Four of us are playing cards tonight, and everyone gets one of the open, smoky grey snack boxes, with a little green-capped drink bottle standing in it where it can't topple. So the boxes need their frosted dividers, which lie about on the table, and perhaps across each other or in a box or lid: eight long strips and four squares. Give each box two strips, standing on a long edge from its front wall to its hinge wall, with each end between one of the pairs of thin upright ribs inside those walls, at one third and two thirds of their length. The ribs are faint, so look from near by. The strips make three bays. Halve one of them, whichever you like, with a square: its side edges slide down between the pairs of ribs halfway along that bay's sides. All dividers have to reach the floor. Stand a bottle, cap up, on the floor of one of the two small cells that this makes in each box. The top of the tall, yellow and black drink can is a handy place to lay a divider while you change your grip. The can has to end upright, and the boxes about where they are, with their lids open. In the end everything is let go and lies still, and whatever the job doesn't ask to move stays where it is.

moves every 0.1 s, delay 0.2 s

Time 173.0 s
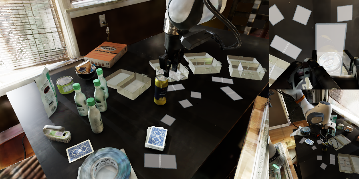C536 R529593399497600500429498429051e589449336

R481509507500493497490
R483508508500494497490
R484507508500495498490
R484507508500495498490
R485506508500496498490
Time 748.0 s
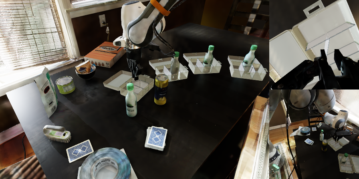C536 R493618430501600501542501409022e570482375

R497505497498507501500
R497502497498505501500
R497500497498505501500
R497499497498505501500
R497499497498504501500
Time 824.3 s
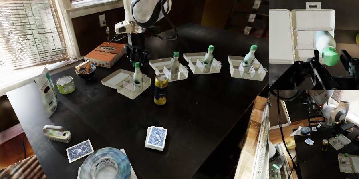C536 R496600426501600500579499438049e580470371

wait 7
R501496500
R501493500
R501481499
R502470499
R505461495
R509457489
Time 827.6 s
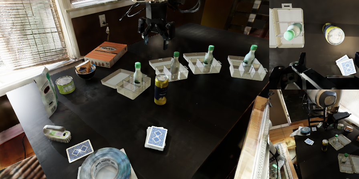C536 R515569409500600500579500438088e594448338

hold
hold
hold
hold
hold
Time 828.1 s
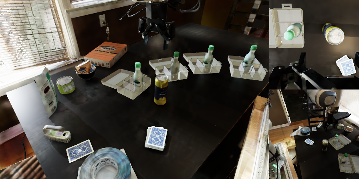C536 R515569409500600500579500438088e594448338

hold
hold
hold
hold
hold
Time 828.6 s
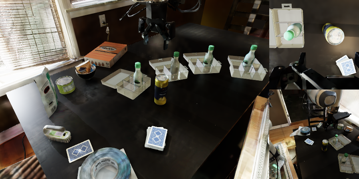C536 R515569409500600500579500438088e594448338

hold
hold
hold
hold
hold
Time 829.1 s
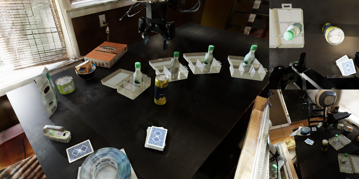C536 R515569409500600500579500438088e594448338

done
